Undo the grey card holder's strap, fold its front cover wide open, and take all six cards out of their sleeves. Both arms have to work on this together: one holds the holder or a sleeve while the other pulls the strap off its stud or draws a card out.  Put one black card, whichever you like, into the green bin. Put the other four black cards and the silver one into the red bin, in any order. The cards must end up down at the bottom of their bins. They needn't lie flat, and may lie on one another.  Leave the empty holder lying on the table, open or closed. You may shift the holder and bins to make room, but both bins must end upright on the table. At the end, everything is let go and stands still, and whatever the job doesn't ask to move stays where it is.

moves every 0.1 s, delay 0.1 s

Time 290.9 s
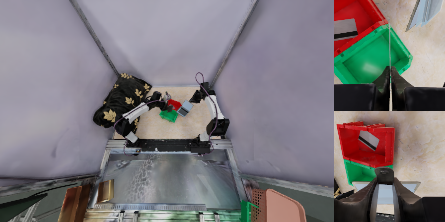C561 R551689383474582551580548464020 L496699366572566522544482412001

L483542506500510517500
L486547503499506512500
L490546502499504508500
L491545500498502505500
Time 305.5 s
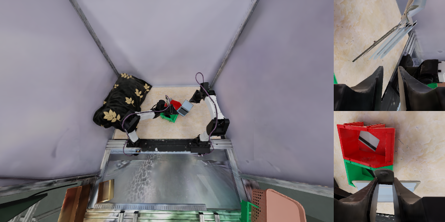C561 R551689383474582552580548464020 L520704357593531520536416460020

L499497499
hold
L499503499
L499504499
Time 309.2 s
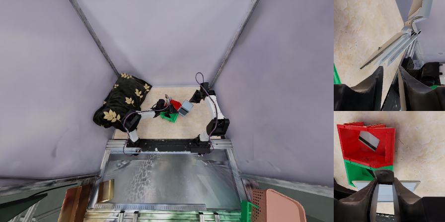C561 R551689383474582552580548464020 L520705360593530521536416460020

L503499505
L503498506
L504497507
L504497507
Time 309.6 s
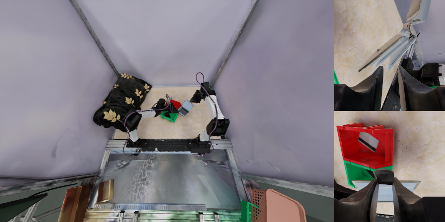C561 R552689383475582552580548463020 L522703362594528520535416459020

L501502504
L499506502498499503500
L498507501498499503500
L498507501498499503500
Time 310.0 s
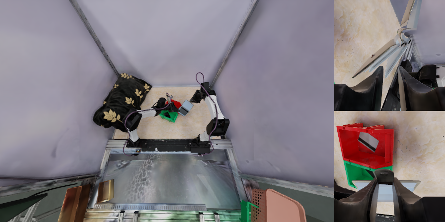C561 R552689383475582552580548463020 L523702363594528520534416458020

L498507500497499503500
L498507500497499503500
L498507500498499502500
L498506500
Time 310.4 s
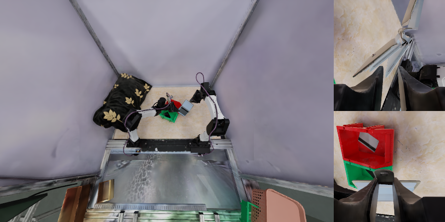C561 R552689383475582552580548463020 L522703363594529520535416459020

L499504501
L499503501
L499503500
L499502500
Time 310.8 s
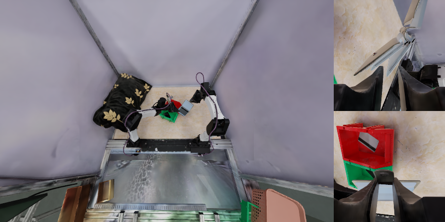C561 R552689383475582552580548463020 L522703363593530520536416459020

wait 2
L501498498
L503495497
L505489491498499501506
L507483485497498501506
L509474480495497502506
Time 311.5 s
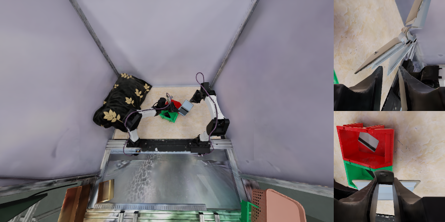C561 R552689383475582552580548463020 L522705363592533521539416462025

L510462476495496501500
L513453478494496500500
L515448483494495499500
L517450490493495499500
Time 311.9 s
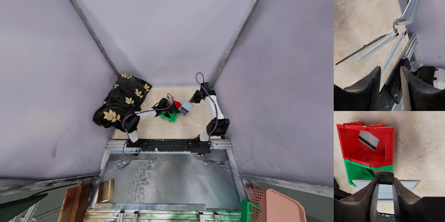C561 R551689383474582551579548463020 L525698358590537523543416467027

L518456493492495500500
L518460498491495501500
L520464502490495502500
L521472508490495503500
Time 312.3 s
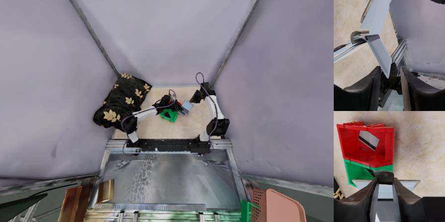C561 R551689383474582551579548463020 L530685359589538526544414474027

L521485512488495504500
L518496515487495505500
L516500517487495505500
L508498517489496504500
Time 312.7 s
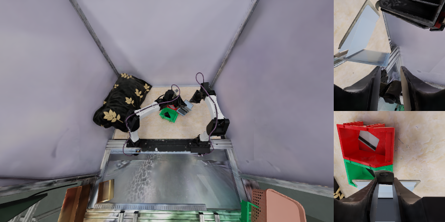C561 R551689383474582551579548463020 L537682366586543527549414483027

L502494515491497503500
L489490511494497502500
L481485508496497500500
L478487500499493499494
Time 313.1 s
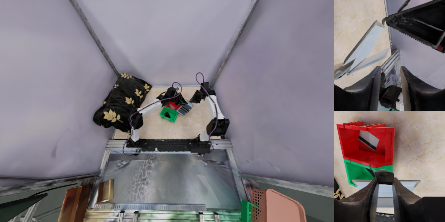C561 R552689383474582551580548463020 L536682371583549528553416490027

L479485493502492498494
L481483488504491496500
L486475491507490494493
L491472495509490492493
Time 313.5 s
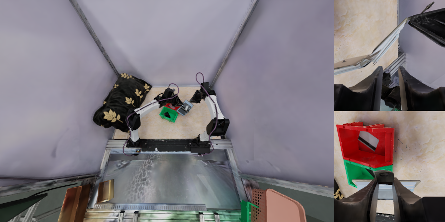C561 R552689383475582551580548463020 L528686371578553534557418496020

L494475496508491493495
L496478494507492493500
L497479493507492493500
L496479493507492493500
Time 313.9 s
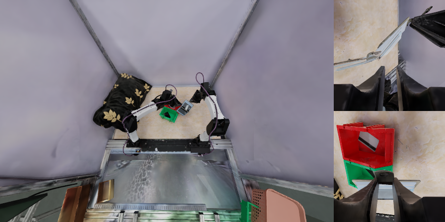C561 R552689383475582552580548463020 L525686370575551543557418497015

L498477494507494493500
L501475496506496493500
L503475496505498493500
L504477495504499493500
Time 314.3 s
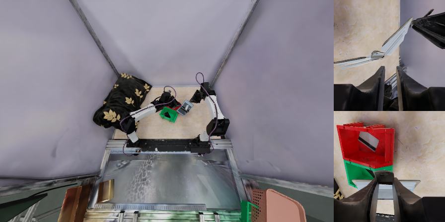C561 R552689383475582552580548463020 L523685370572549549557418497015

L504478493503500493500
L504479493503500493500
L504480493503501494500
L503485497502500496500
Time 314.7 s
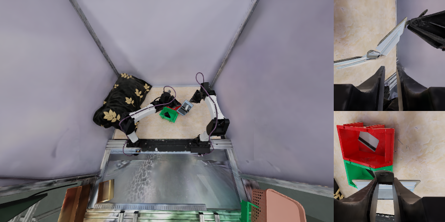C561 R552689383475582552580548463020 L524682369574545550554416496015

L502494499
hold
L500504500
L500504501
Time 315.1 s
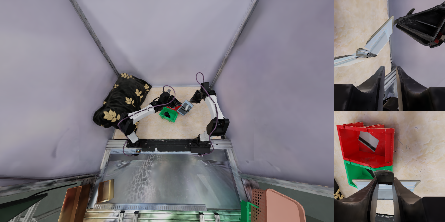C561 R552689383475582552580548463020 L524679369575542550552414495015

L500503500
L500504500
L500503501
L500503500
L500503500
L500503500
L500503500
R502514495492498498500 L500503500
R505528491485496496500 L500503500
R507541488478495494500 L500503500
R508548484474493492500 L500503500
R509547480473492491500 L500502501
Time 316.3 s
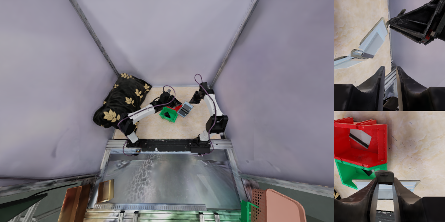C561 R552698382476589538582539459020 L524679368575543550552415495015

R509544478473492491500
R510542477472492491500
R510543475472492492500
R509542475472492492500
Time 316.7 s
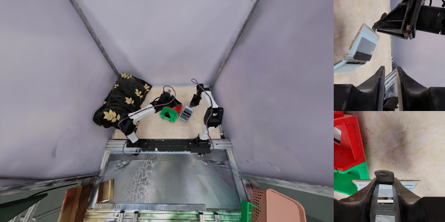C561 R555712380482597515587523456020 L524680369575544550553415496015

R508540475473492492500 L501498501
R508535480477492493500 L501498501
R507531484480493494500 L500498501
R507527488483494495500 L500498500
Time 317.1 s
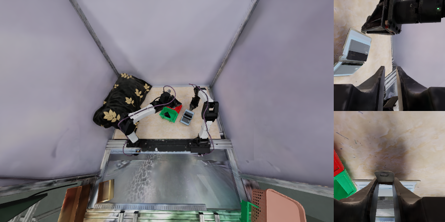C561 R557725378487599495590510457020 L524680369575544550553415496015

R507525493486496496500
R507524496488496496500 L500498500
R507524496488497496500
R506516494490497497500
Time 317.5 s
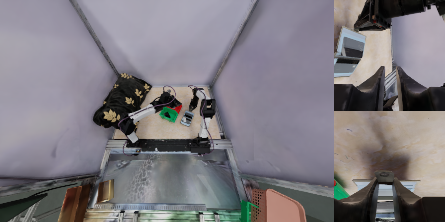C561 R558733381490599488591504458020 L524680369575544550552415496015

R507515494491497497500
R507512493491497498500
R507511494492498498500
R506512493491498498500
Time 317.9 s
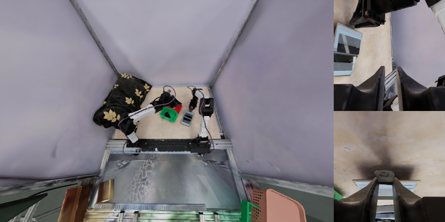C561 R559738383491599485591502459020 L524680369575544550553415496015

R505510490491498499500
R505509491492498499500
R505505489492498499500
R505505489492498499500
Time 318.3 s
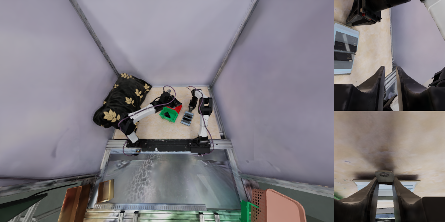C561 R559741384491598483591501459020 L524680369575544550553415495015

R505506490492498500500
R506508491491498500500
R506507490492498500500
R506506490493498499500
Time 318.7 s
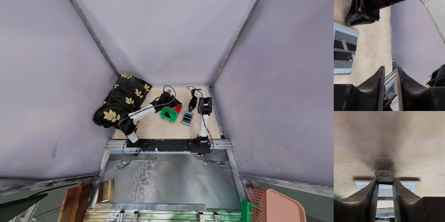C561 R559743384491598481591501459020 L524680369575544550553415495015

R506503489494498499500
R506503489494498499500
R506503489494498499500
R506503489494498499500
R505503489494498499500
R505503489494499499500
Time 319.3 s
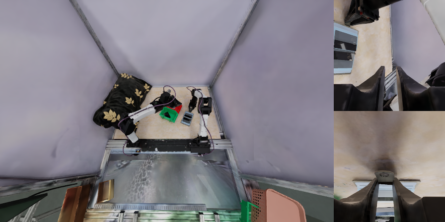C561 R559743384490598481592501460020 L524680369575544550553415495015

R505503490494499499500
R504503490495499498500
R503503491496500498500
R502502492497500498500
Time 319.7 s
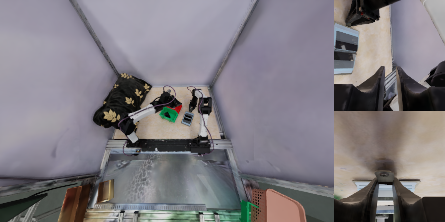C561 R560743384490597479592500460020 L524680369575544550553415495015

R501502493497500498500
R501502493497500498500
R501502493497500499500
R501502493497500499500
R500502494
R500502495
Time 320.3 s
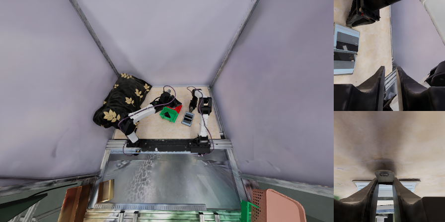C561 R560743383491597478592499461020 L524680369575544550553415495015

R500502496
R499502496
R499502497
R498502499
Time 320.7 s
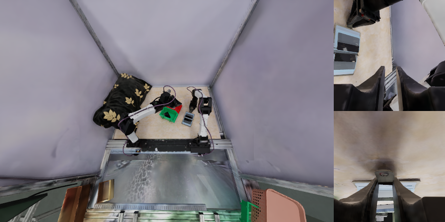C561 R561743382492597476592498461020 L524680369575544550553415495015

R498501499
R498501499
R498501499
R497501500
R497501500
R497501500
R497501500
R497501500
R497501500500500501514
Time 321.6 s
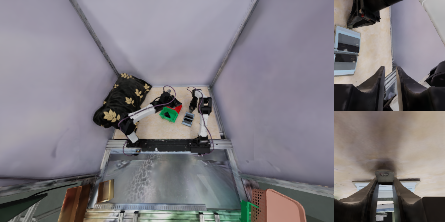C561 R561743382493597476592497461020 L524680369575544550553415495015

R498501500500500501511
R497500502501500501508
R496500510504501502500
R496500510504501502500
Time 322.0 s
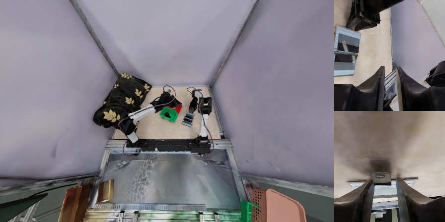C561 R562743379493596472592495461031 L524680369575544550553415495015

R497500510504501502500
R497500510504501502500
R497500509504501502500
R497499509510501499500
R498499509516502496500
R499498507521502494500
R500497507524502491500
R500497509525502489500
R500497509525502488500
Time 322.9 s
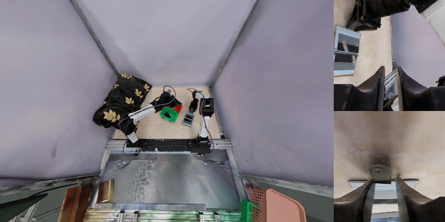C561 R562743379497600491591499459030 L524680369575544550553415495015

R501498508524503489500
R501498508522503489500
R501501507517503492500
R501505506512503494500
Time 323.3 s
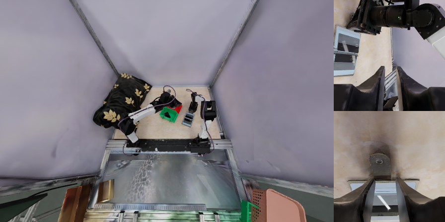C561 R561743379505599510591500459030 L524680369575544550553415495015

R501505506508503496500
R501505506506502497500
R501505506505502497500
R501505506505502497500
